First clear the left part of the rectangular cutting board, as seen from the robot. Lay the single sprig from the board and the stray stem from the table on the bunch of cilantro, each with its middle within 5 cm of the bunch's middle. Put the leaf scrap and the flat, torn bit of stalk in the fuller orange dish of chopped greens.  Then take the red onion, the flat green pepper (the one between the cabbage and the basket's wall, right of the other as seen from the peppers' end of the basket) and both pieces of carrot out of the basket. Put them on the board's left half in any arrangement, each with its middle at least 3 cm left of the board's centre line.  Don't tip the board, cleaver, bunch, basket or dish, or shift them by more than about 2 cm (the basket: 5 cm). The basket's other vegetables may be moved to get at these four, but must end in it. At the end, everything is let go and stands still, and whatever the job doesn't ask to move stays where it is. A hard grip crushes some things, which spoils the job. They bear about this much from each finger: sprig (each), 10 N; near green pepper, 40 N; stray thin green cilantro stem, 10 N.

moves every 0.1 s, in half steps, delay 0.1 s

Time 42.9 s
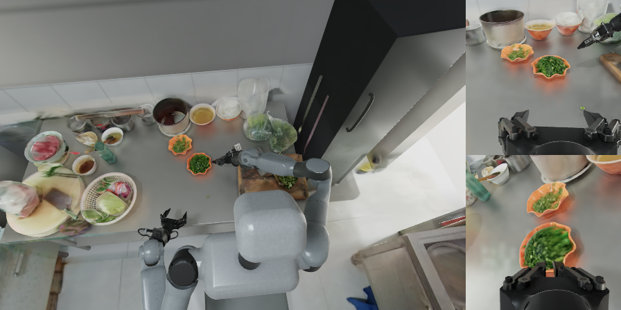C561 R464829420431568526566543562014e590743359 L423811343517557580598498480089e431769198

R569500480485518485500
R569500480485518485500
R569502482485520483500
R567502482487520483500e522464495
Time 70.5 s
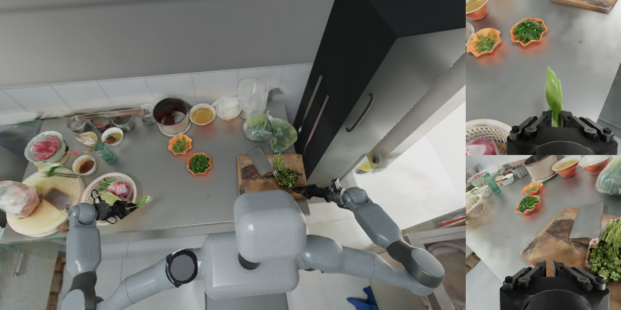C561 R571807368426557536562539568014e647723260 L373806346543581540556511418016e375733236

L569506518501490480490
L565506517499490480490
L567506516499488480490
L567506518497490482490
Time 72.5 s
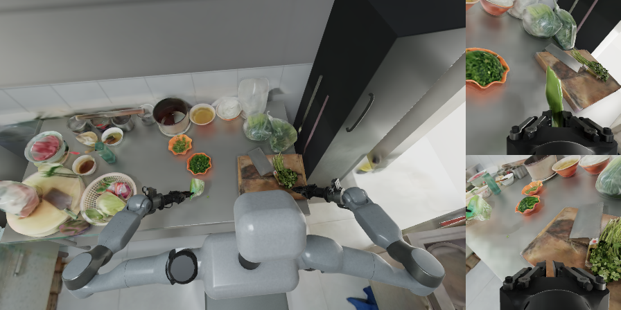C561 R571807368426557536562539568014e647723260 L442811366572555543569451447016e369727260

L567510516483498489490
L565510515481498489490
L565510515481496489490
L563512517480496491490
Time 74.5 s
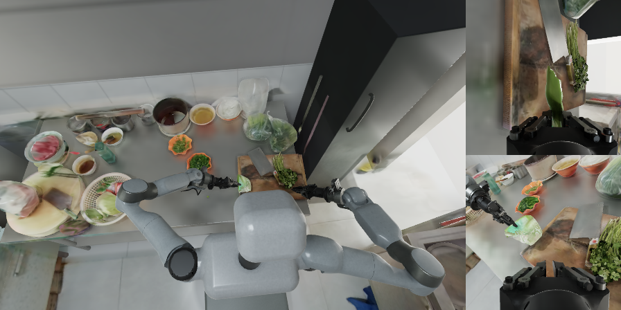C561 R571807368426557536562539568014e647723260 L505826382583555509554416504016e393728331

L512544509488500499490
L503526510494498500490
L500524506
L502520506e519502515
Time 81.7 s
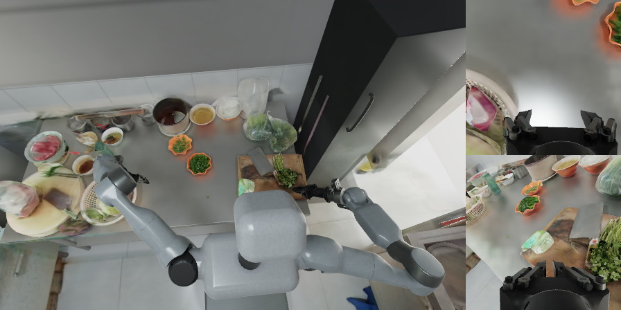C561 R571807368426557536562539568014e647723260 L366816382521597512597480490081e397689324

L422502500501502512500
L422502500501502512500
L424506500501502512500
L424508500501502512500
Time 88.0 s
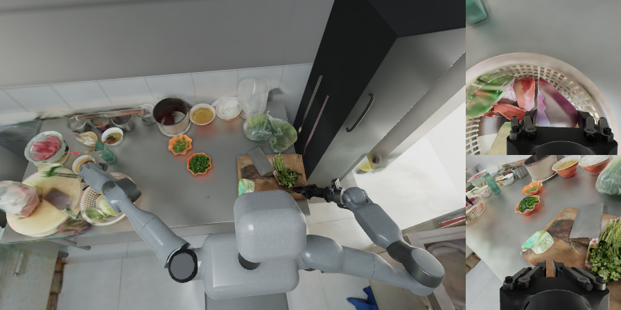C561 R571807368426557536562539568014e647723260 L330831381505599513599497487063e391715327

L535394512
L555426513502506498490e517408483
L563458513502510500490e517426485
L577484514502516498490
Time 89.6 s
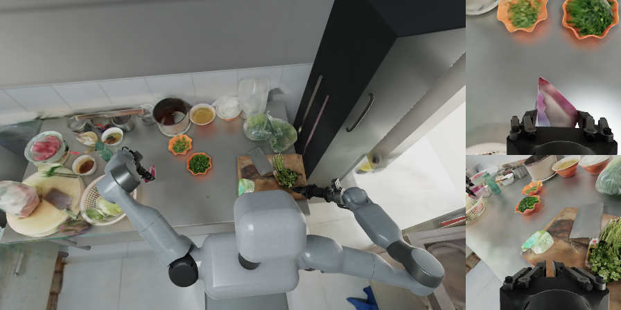C561 R571807368426557536562539568014e647723260 L380813392511597521576506435063e405678324

L575500518508528502490
L577500516508530502490
L579500516510532503490
L573502516510530505490
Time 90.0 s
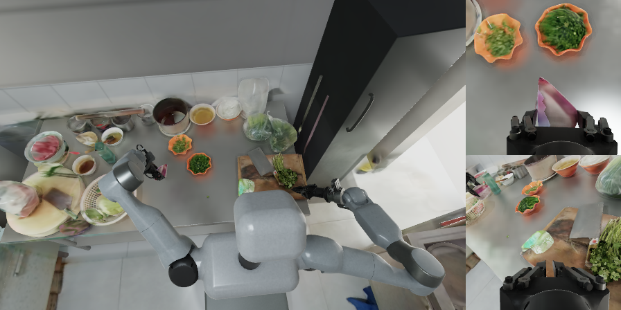C561 R571807368426557536562539568014e647723260 L393814395514596524563510423063e407676324

L577502516510530505490e510492501
L577502516510532503490e506494500
L577500516510532503490
L575502516510532505490
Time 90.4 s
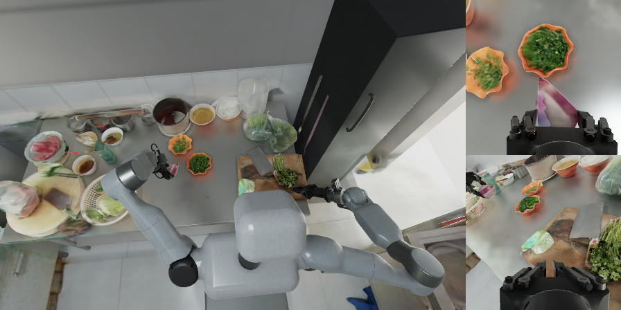C561 R571807368426557536562539568014e647723260 L408815399516595528541519411063e410674325

L577504514510532505490
L575506512510530505490e516498509
L575504512510530505490e514500509
L577504514512530505490
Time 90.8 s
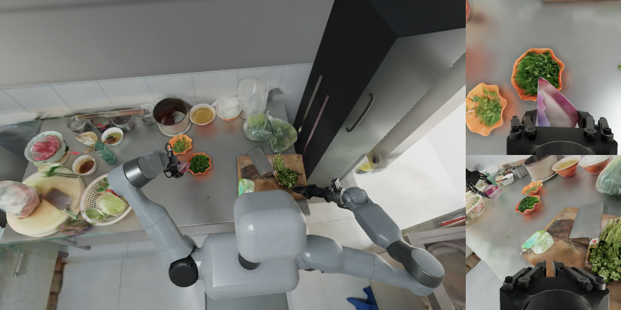C561 R571807368426557536562539568014e647723260 L421815402519593531522526406063e415673327

L577504514512532507490
L578504510510532507490
L575504512512530507490e513506513
L575504514512530507490e505510510
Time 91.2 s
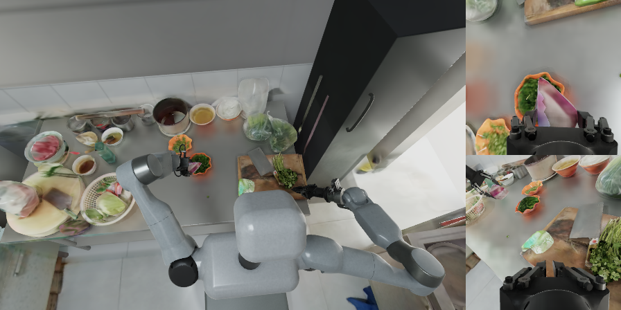C561 R571807368426557536562539568014e647723260 L435815405521592534500535406063e421672330

L577506512512530505490
L577504514512530507490
L575504512512528507490
L575504514512528507490e501516514
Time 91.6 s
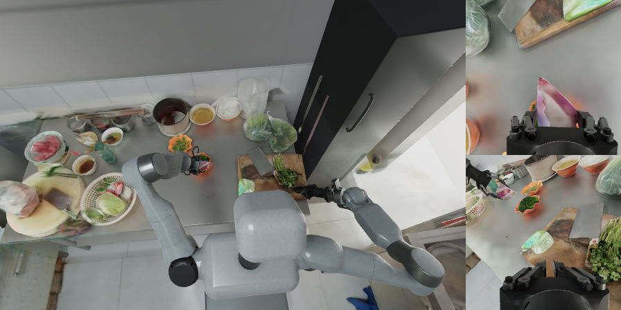C561 R571807368426557536562539568014e647723260 L451816408524589537476543413063e424674334

L573506514512528509490e491522512
L577504514512528507490
L579502514514528507490
L575502514514528507490e509520517
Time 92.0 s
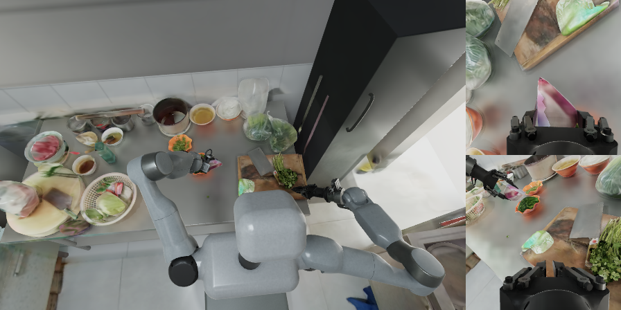C561 R571807368426557536562539568014e647723260 L466817411526588540456548424063e427677337

L573504514512526509490e497528516
L573504516512524507490
L577502518514526507490
L573504518514526509490e511528521
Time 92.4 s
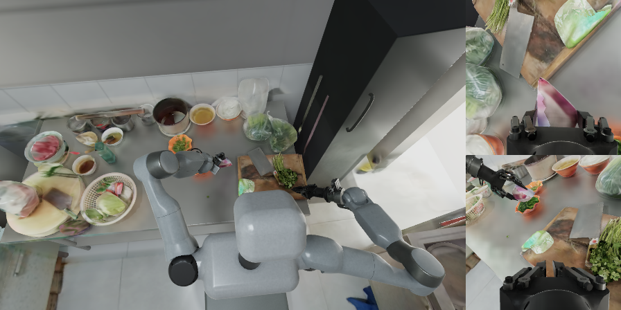C561 R571807368426557536562539568014e647723260 L480818414529586543440551438063e430681341

L573506518514524509490e499538520
L575508518514522507490
L575512516512522507490
L571518516512522507490e515546525
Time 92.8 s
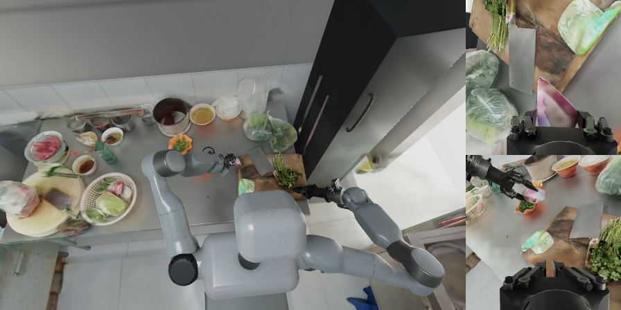C561 R571807368426557536562539568014e647723260 L494820417531584545427551455063e434687345

L567524520514522509490e503556526
L563534517512518507490
L561540515512518507490
L543546512512518507490e511562523
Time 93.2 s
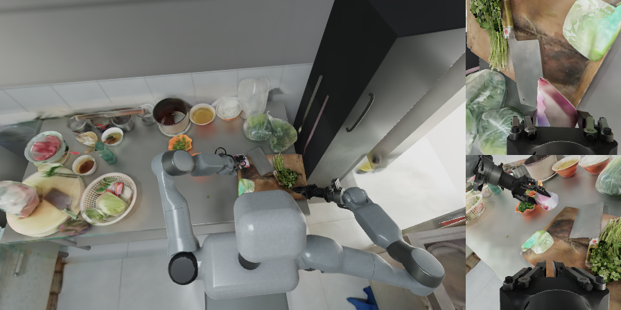C561 R571807368426557536562539568014e647723260 L507826420533582547418550471063e438696350

L526546509510514507490e489568517
L514542507506508502490
L514520507504504500490
L508516506e480538503
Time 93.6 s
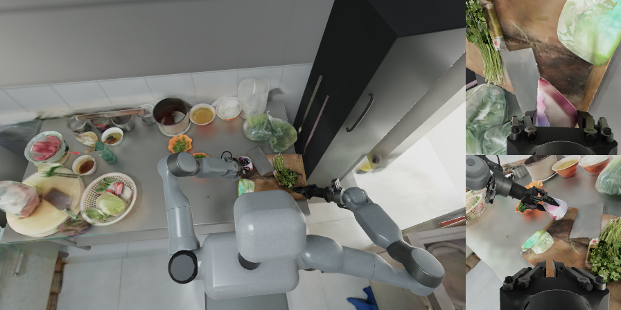C561 R571807368426557536562539568014e647723260 L512834420534580549414548481063e439706353

L506518504e470546502
L504522502
L508514502
L506510506
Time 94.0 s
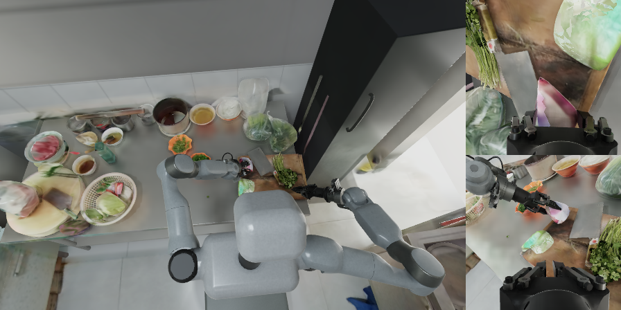C561 R571807368426557536562539568014e647723260 L512839421534580549414548482063e436713354

L508510504e478536499
L506510504e470542496
L504510502
L506508502
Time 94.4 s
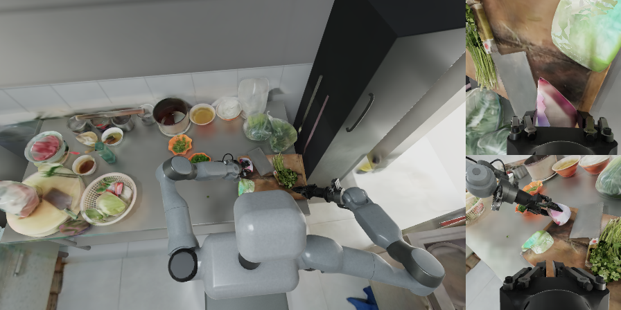C561 R571807368426557536562539568014e647723260 L513841421534580549414547482063e433719354

L504504502
L504500502e492512498
L504498502e492510498
hold
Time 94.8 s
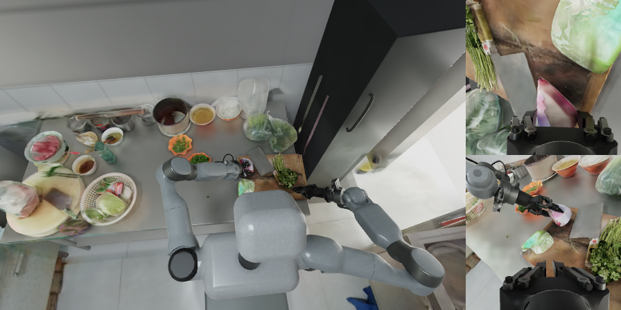C561 R571807368426557536562539568014e647723260 L513842421534580549414548482063e433721354

L502498502
L502498504
L502498502
hold
hold
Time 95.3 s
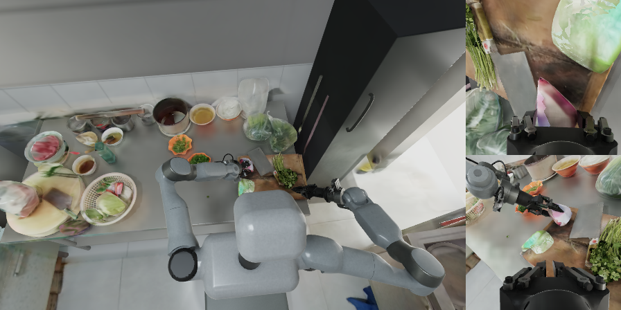C561 R571807368426557536562539568014e647723260 L513842421534580549414548482063e432721353

hold
L502500500500500500522
L502500500500500500522
L500500500500500500517
L498502500500500500505
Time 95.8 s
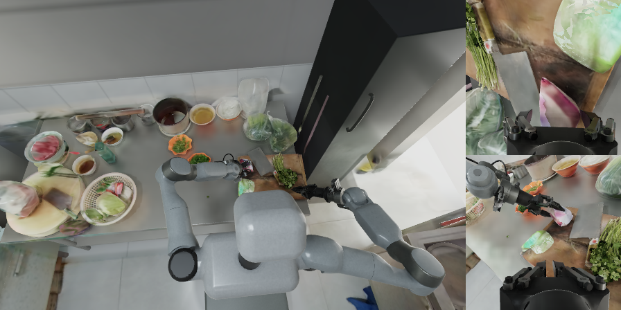C561 R571807368426557536562539568014e647723260 L514842422534580549414548482081e432721353

hold
hold
hold
hold
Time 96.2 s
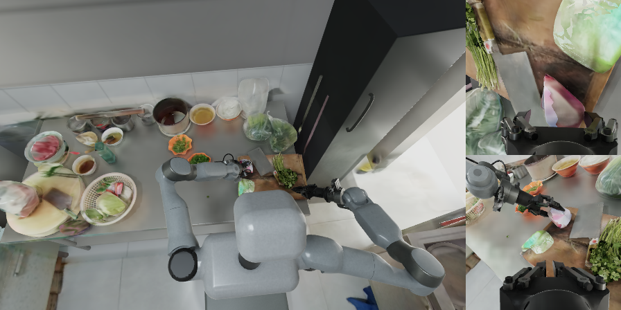C561 R571807368426557536562539568014e647723260 L514842421534580549414548482084e432721353

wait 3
L489476485
L480454471
L460428466496494498500
L444420465492488496500e420448462
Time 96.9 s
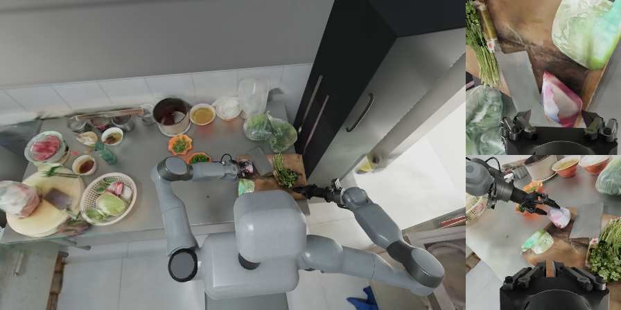C561 R571807368426557536562539568014e647723260 L510836418534580550415548481084e427716351

L431416474488480493468e414454455
L431422478484474491468
L437442485486474491477
L441460487490478493494
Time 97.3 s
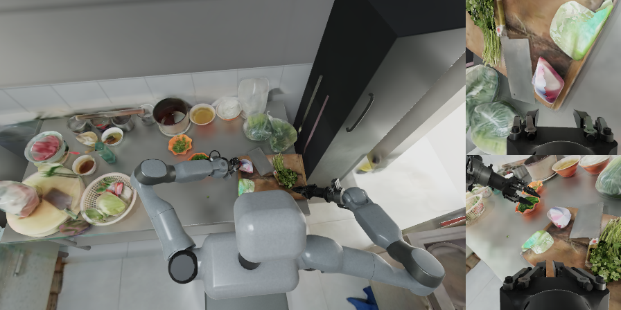C561 R571807368426557536562539568014e647723260 L495821414530583548421549463055e412708343

L439476485490478493500
L435480487490476493500
L433486488488476493500
L435490489488476493500
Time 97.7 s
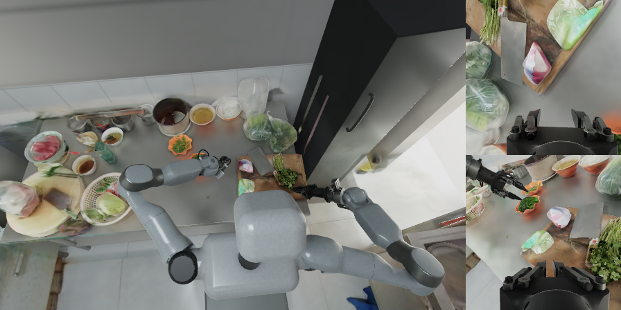C561 R571807368426557536562539568014e647723260 L481817412525585546431549447053e402705336

L433492488490476493500
L433494488490474493500
L433498488490474493500
L433498488490474493500
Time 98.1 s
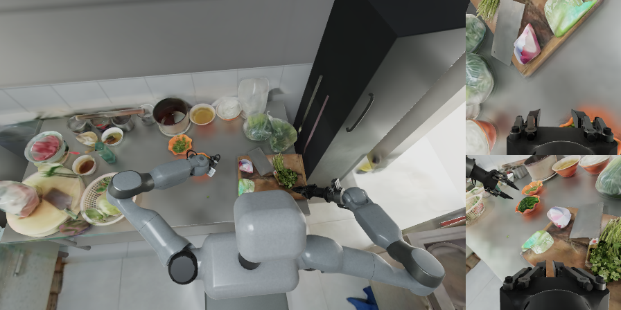C561 R571807368426557536562539568014e647723260 L469816410522587544443548433053e395705329

L431498486490472493500
L431496488490472493500
L433498488492472494500
L430498490492470494500
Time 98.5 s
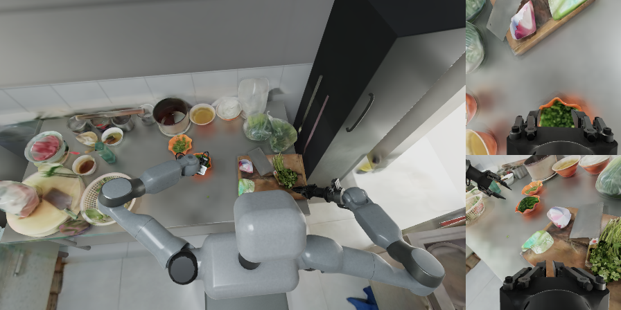C561 R571807368426557536562539568014e647723260 L453816408517589542462545419053e387706321

L428498490490470495500
L428496492492470496500
L428496494494470494500
L428498490494468494500
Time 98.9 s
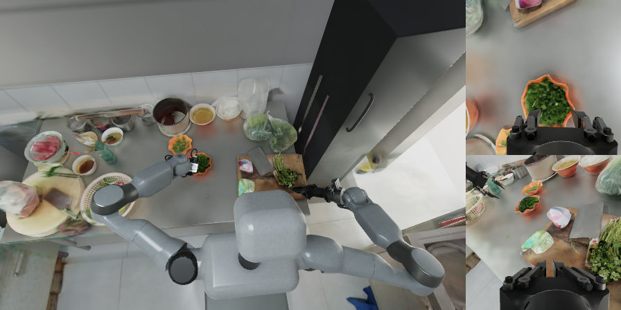C561 R571807368426557536562539568014e647723260 L438816406511591540482541411053e382708314

L428496492494468496500
L430496490494470496500
L430496492494468494500
L428496492494468494500
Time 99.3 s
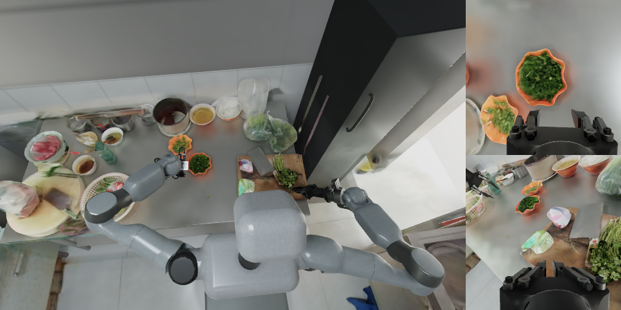C561 R571807368426557536562539568014e647723260 L424816403506592538504538407053e378709308

L428494494496468496500
L430494494496468496500
L432496492496468496500
L428496494498468496500
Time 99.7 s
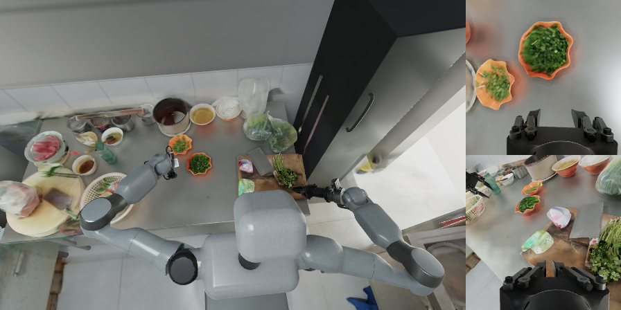C561 R571807368426557536562539568014e647723260 L409816401500594535527534410053e376711303

L430494494498468496500e495490482
L430494494498468496500e497486486
L426494494498468498500
L426498492500468496500
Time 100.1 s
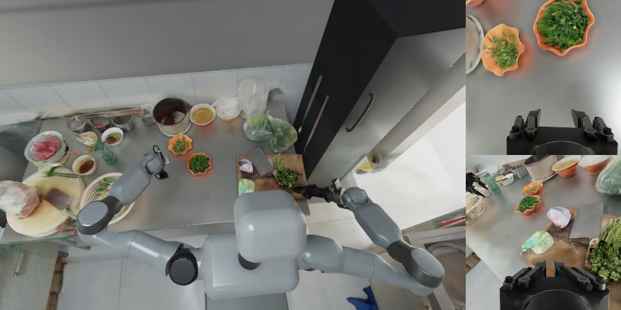C561 R571807368426557536562539568014e647723260 L395816400495594533547531418053e374710299

L426498492500468496500
L428498492500468498500e502482494
L430496492500468498500e508462504
L424494492500470500500
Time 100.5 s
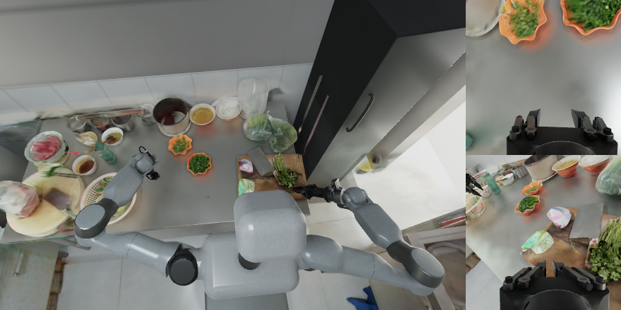C561 R571807368426557536562539568014e647723260 L381816398490595531566529431053e374710297

L422496492500470500500
L424498492502470498500
L424496492502470500500
L424496490502470500500e509476511
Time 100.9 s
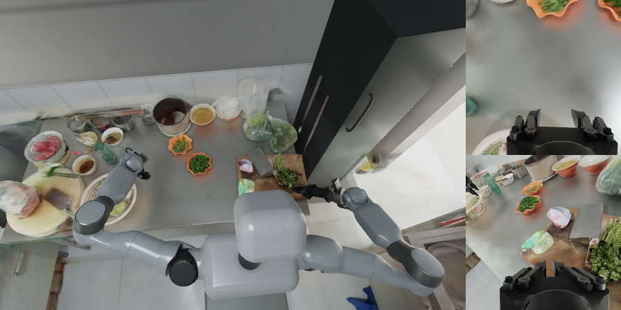C561 R571807368426557536562539568014e647723260 L368816396485595529578529444053e375705297

L424494492502472500500
L424494494504472500500
L426496492504472500500e507490512
L427500488502472500500e509490517
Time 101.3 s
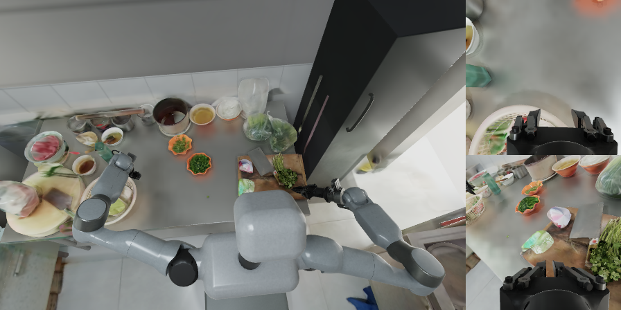C561 R571807368426557536562539568014e647723260 L351816394480594526589529465053e376702299

L424496494504474500500
L424498494504474500500
L426504490504474500500
L426502492504474500500e511500525
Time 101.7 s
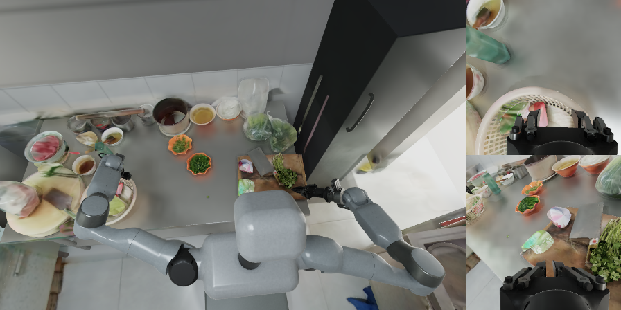C561 R571807368426557536562539568014e647723260 L336816392475594524594530483053e377702301

L456502496502484500500e515488527
L456502496502488502500
L458506496504488500500
L454508494504486500500
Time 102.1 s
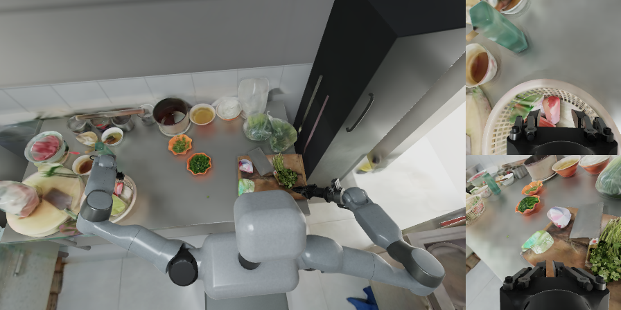C561 R571807368426557536562539568014e647723260 L328817391472593523595530494053e379702305

L476504499502492500500e517490527
L484504501502494500500e520486533
L480504499
L478508497500496500500
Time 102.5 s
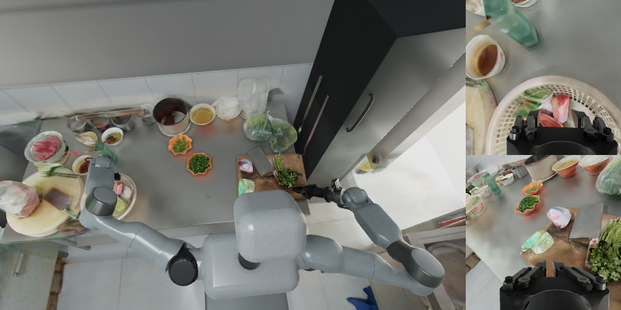C561 R571807368426557536562539568014e647723260 L321819390471593522595530501053e381703309

L484510497
L490506503502498500500e515496523
L492504506e517492527
L488504497500498502500
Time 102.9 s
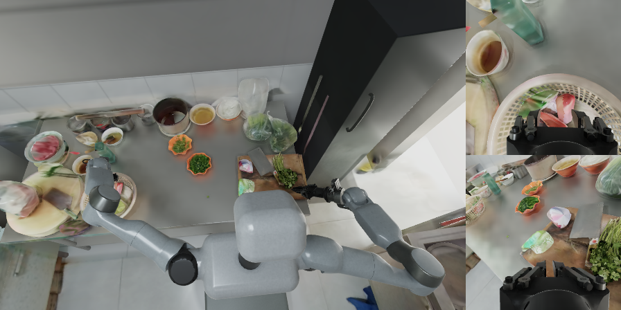C561 R571807368426557536562539568014e647723260 L318820390470593522595530503053e382704312

L488506495
L492506500500496500500
L496502502e509500517
L502500504e509496513
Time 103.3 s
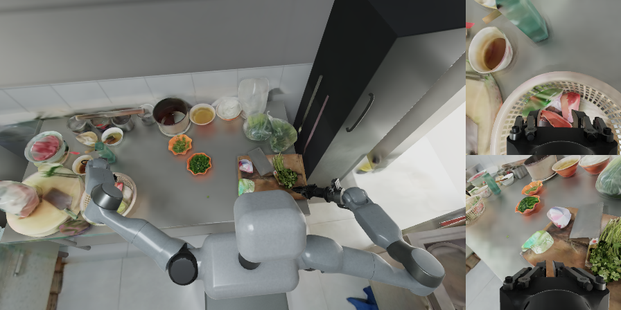C561 R571807368426557536562539568014e647723260 L315821389469593521595531505053e383704314

L502498504
hold
hold
L504518502502500498500
L504536504502498496500
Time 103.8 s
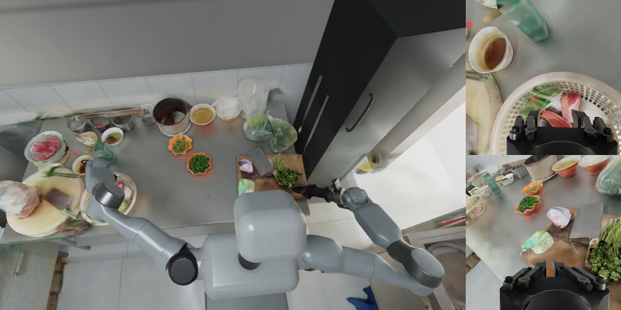C561 R571807368426557536562539568014e647723260 L315822389469593521595531506053e384705316

L502552500
L500556502500496498500
L502560502e512542529
L502562504e514544529
